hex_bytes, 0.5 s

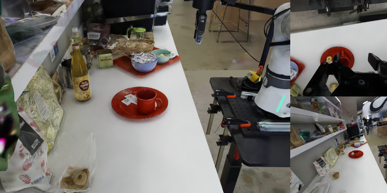R 198 368 953, -7 99 -8, -11 -9 -99, 67. Camera 701, 0 55 84, 100 0 0

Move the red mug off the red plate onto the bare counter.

41C73CB7C878857814843
